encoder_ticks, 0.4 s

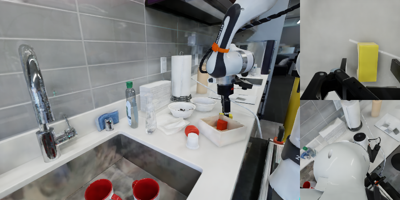R joints -21 10 -24 -150 -5 156 -64, 277 -313 27, -12 -4 -99, -37 93 1, 70. Camera 97 456 353, 65 -70 -31, -74 -67 -4
1806,2162,1772,343,1990,3824,1321,70

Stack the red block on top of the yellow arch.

1806,2080,1764,348,1998,3715,1309,70
